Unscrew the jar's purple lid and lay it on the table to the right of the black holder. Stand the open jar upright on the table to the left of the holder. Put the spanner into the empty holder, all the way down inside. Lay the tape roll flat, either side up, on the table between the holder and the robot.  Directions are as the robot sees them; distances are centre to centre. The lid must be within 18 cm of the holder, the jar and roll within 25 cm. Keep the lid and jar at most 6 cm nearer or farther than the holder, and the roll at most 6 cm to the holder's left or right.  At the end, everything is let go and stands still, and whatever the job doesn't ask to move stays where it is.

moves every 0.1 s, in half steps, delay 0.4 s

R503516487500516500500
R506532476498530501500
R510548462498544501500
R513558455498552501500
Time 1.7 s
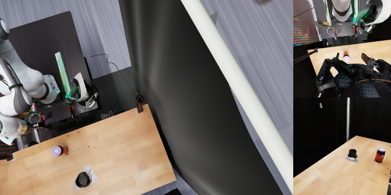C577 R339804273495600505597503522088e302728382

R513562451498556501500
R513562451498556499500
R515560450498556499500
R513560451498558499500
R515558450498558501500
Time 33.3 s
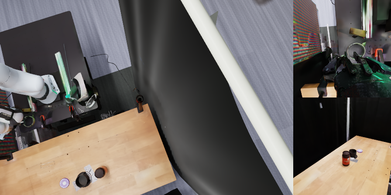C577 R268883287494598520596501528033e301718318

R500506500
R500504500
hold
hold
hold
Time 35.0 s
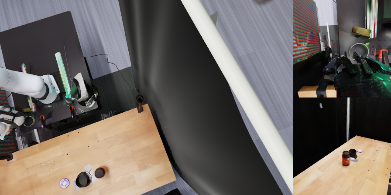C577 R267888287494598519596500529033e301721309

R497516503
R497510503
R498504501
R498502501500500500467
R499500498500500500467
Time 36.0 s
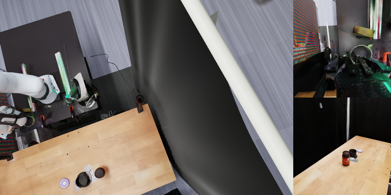C577 R267892289494598520596500529010e300724302

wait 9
R501466496
R503430489
R518396476
R539370462
R570388452497506497496
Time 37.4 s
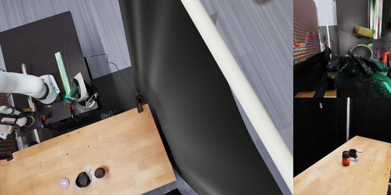C577 R266892289494598520596500529004e300723306

R587416447497506497496
R596452451
R602478457
R603494461
R600500462504504501496
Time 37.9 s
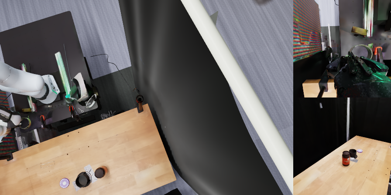C577 R270876281494598519595500531004e302717323

R593500462505506503496
R586500458507506502496
R583500454507506502496
R580502453507504504496
R580504453507504504496
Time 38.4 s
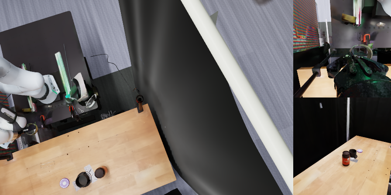C577 R288874271495598517595499531004e305716327

R581504455507504504496
R581504455507506504496
R583504454507506504496
R582504453507506504496
R582504453510506506496
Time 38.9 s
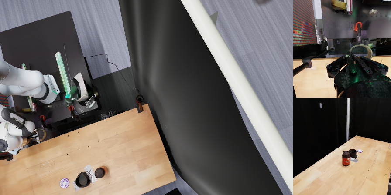C577 R303874261496599516595499531004e310717321

R582504453510504506496
R582504453508504506496
R584504452507506504496
R584504452507506504496
R582504453507506504496
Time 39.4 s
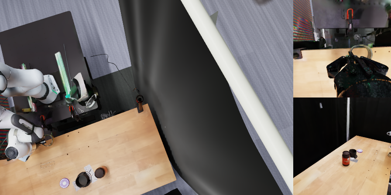C577 R318874251496598517595499531004e317719314

R582504451507506504496
R582504453507506504496
R584504452508506506496
R584504452508506506496
R586504450506506507496
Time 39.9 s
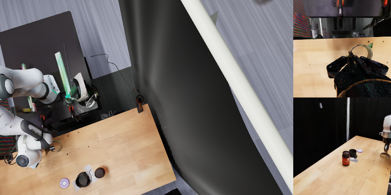C577 R334875241496598517595499532004e324722307

R586504450505506505496
R584506450505506505496
R577518454507506504496
R566526461508506506496
R552530469508506506496
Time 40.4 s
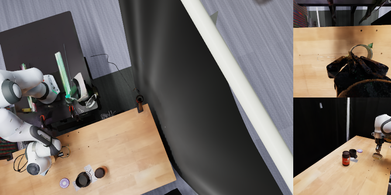C577 R349875231496598517595499532004e331727300

R535536482506506507496
R520536490506506507496
R512532497505506505496
R510526497504506505496
R510520497503506503496
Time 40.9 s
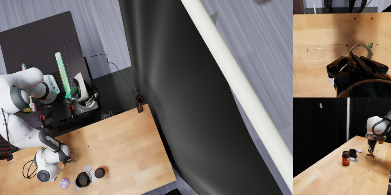C577 R361880224496598518595498532004e337733294

R510512497501506504496
R508510498501506504496
R508510498
R506510498
R506510498
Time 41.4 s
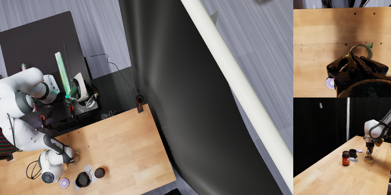C577 R362885223495598520595499531004e340737290

R506508498
R506506498
R505502496499504502529
R505500496499504502529
R505500496499504502527
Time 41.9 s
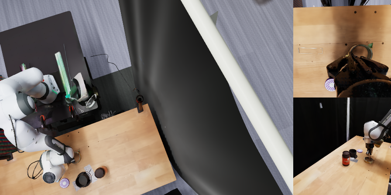C577 R362888223495598521595499531004e341738289

R506500498499504502517
R504500499499504502507
hold
hold
hold
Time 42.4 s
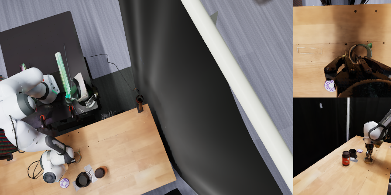C577 R362888223495598520595499531034e341738288

hold
hold
R496500499
R496500499
R496500499
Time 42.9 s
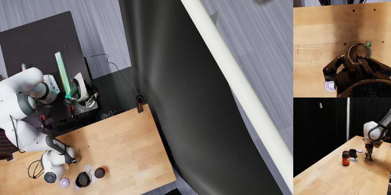C577 R363888223495598520596499529033e341739288

R496500499
hold
hold
hold
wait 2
R500466500
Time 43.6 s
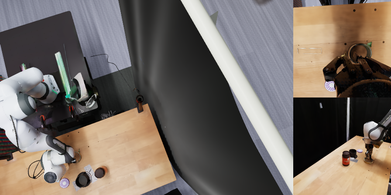C577 R363888223494598520596500529033e341738290

R500434500
R505416526502496499500
R509404556502492499500
R510424589504488499500
R508450612504486499500
R505472623504484499500
R505484623504484499500
R505490617501484498500
R506490614499484496500
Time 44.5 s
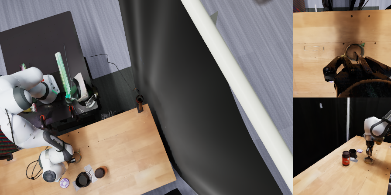C577 R365877227493598518594501534033e339732296

R508488612499484496500
R507486610497484497500
R507486610497484497500
R507486608497484497500
R507488608499484496500
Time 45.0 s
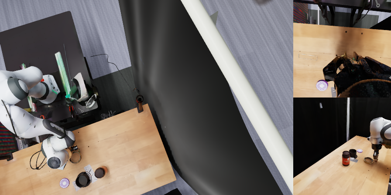C577 R368878246490598519590500544033e337726304

R504488607499484496500
R504488607497484497500
R504488605497484497500
R504488605497484497500
R506488604497484497500
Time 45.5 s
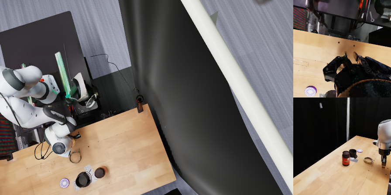C577 R371878264489598517585500553033e335722312

R505488602497484497500
R503490601497484497500
R503490601497484497500
R503492601497484497500
R502494599497484497500
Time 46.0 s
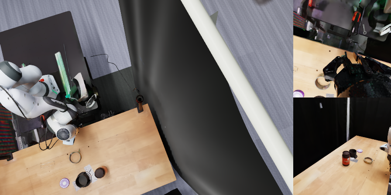C577 R374879282488598515579500562033e333720319

R501496595497486497500
R497496571499490498500
R491504558
R490512546
R489518542499500498500
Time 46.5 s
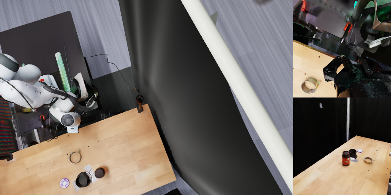C577 R376880297487598513572500570033e333718324

R488520541
R489522534
R489522528
R489522522
R489522520
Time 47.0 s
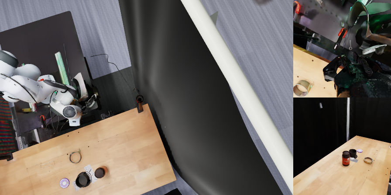C577 R376882307487598511568501573033e334718326

R488520518
R489520520
R490514517
R492510515
R492504510
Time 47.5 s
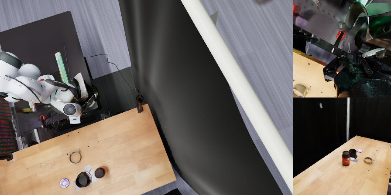C577 R375885310487598511568501573033e337719325

R494502508
R494500508
R494500508
R494500508
R495500505
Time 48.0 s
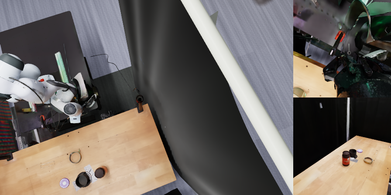C577 R375887311487598512568501573033e339720324

R496498501
hold
hold
hold
hold
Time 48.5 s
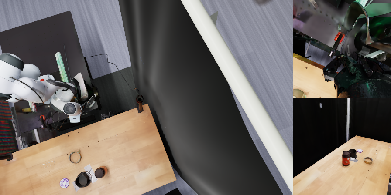C577 R374887312487598512569500572033e339720324

hold
hold
hold
hold
hold
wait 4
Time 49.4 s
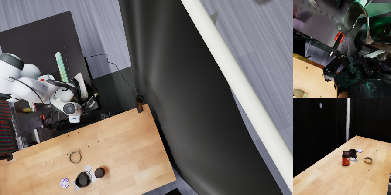C577 R374887312487598512569500572033e339720324

R500514500
R502522499
R502530499
R502534499
R500536500
R502532499
R503530497
R505526496
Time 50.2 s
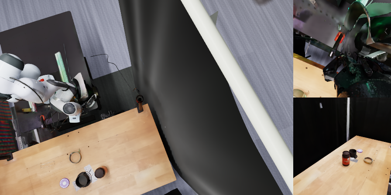C577 R374888312487599512569500573033e340721323

R507524494
R507522494
R509520493
R509520493
R509518495
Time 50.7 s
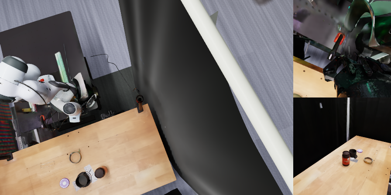C577 R373891313487598512569500572033e343722321

R509518495
R509518495
R509518495
R507518496
R506516498
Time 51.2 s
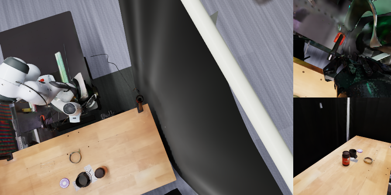C577 R373892313487598512569500572033e345723320

R504510501
R503506503
R503508503
R503508503
R503508503
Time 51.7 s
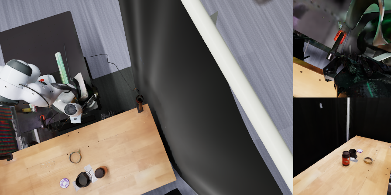C577 R374894312487598512568500574033e347725318

R503508503500502500467
R503508503500502500467
R501502504500502500471
R497502503500504500481
R497502503500504500483
R497502503500504500483
R497502503500504500483
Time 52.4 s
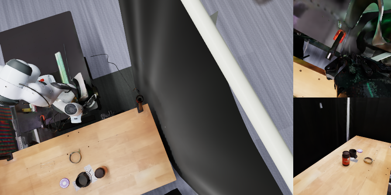C577 R374894312488599512567500574018e346724319

R497502503
R497502503
R497502503
R497502503
R497502503
R497502503
R497502503
R497502503
R497502503
R497502503
R497502503
R497502503
R497502503
R497502503
R497502503
R497502503
R497502503
R500470500
R505436495
R509398481
R511366466
R509374442
R504394424
R495430443
R491454438
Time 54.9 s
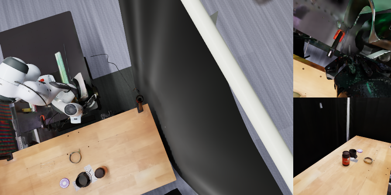C577 R376887310487598512569500572018e340721322

R492464432503494503490
R496466416504494505490
R499462407504494505490
R500464402504494505490
R503468404504494505490
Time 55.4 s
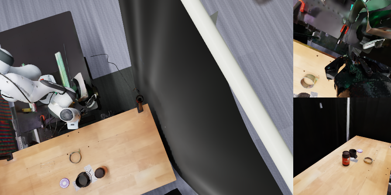C577 R378875298490599511570500571018e328717329

R503472406503494503490
R503476406503494503490
R506478407502494499490
R505478405500494500490
R508480407499494498490
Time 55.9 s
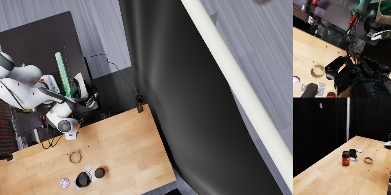C577 R379869280489599510570500571018e327717325

R508480407499494498490
R508482407499494496490
R510482406497494497490
R511482406497494497490
R513482405497494497490
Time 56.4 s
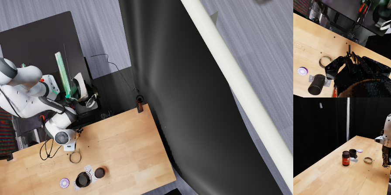C577 R380867262493599507570500571018e330719319

R515484405496494495490
R515484405496494495490
R517484404496494495490
R519484403498494492490
R521484403498496492490
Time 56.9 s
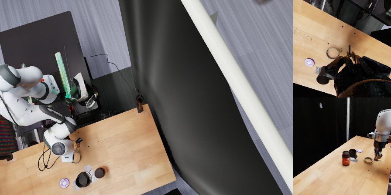C577 R382865244496600503570501571018e332721313

R522484405497496490490
R522482405497496490490
R524482404497496490490
R525482404495494491490
R525482402495494491490
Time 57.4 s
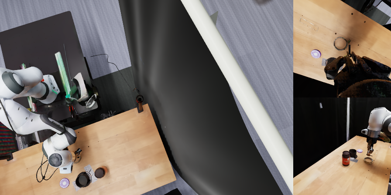C577 R383863227500600498570502572018e335725306

R525482404497494490490
R527482401497496490490
R527482401497496490490
R527482408497496490490
R525484433500494492490
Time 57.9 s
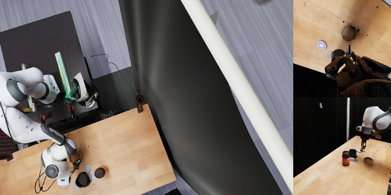C577 R385861209504600493570502572018e337729299

R524492446502494493490
R525498456502494493490
R526500460502494493490
R524500466502494493490
R523502477503494495490
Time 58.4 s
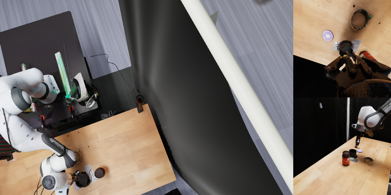C577 R386861193508599488570503571018e339735292

R521502486503494495490
R521504492503494495490
R519504495503494495490
R517502495503496495490
R517502495503496495490
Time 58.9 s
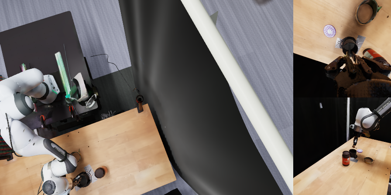C577 R387864187509599488570502572018e340739287

R519498495500496494490
R519492495500496494490
R519488495500494494490
R517484495500494494490
R518482497500494494490
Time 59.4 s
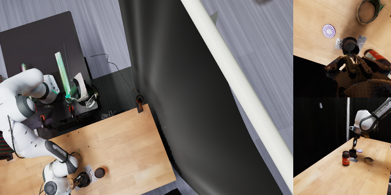C577 R387867187509599489570502572018e340741285

R518482497500496494490
R516484498
R509488502
R503492503
R499496504
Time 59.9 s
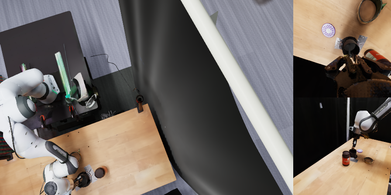C577 R388867186510599489569501572018e340741285

R497496505
R497496505
R498496507
R498496507
R498498507
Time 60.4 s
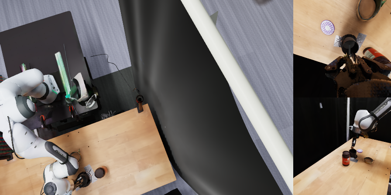C577 R390866185512599489568500573018e340741285

R497498505
R497500505
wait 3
R502510506
R505520511
R505534509
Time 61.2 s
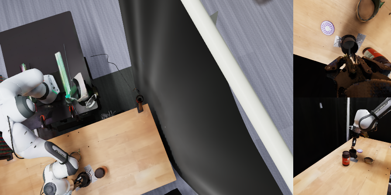C577 R390866186512599490568499573018e340741285

R506544507
R506554498
R508558492
R508548485
R506550486
R505554488
R505558488
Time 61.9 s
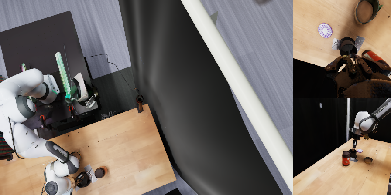C577 R390871189511599492568498573018e341742284

R505554488
R505554488
R505552488
R505552488
R505554488
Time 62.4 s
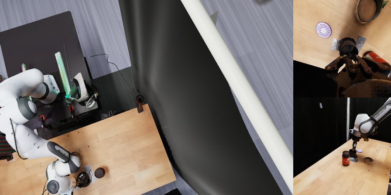C577 R390874189512599491568499573018e341744283

R507550488
R506544486498500499514
R506538486498500499509
R506532486496500499510
R509522481
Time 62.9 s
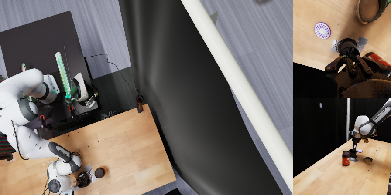C577 R389877189511599491568499573018e342746282

R511516478493500498500
R509512481
R506508486
R504506493
R503502495
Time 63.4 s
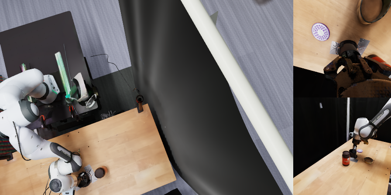C577 R389881189511599491568499573027e343748280

R502498499
hold
R499498502
R499498502
R497498505
